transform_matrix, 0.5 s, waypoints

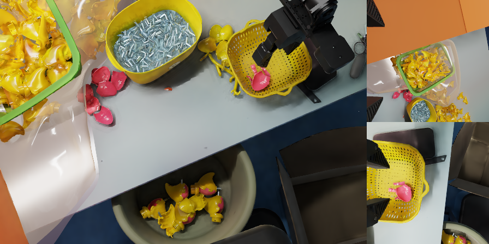R 436 -296 118, 0 0 -100, -17 99 0, 52. L 371 345 524, 52 -15 -84, -26 -97 2, 108. Camera 150 16 1026, 23 -8 -97, -34 -94 0
right matrix: -0.985 -0.172 0.005 0.436 -0.172 0.985 0.005 -0.296 -0.006 0.004 -1.000 0.118; gripper: 0.052
left matrix: 0.811 -0.258 0.524 0.371 -0.207 -0.966 -0.154 0.345 0.546 0.017 -0.837 0.524; gripper: 0.108

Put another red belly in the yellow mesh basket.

right matrix: -0.995 -0.056 0.088 0.421 -0.056 0.998 0.000 -0.257 -0.088 -0.005 -0.996 0.144; gripper: 0.054
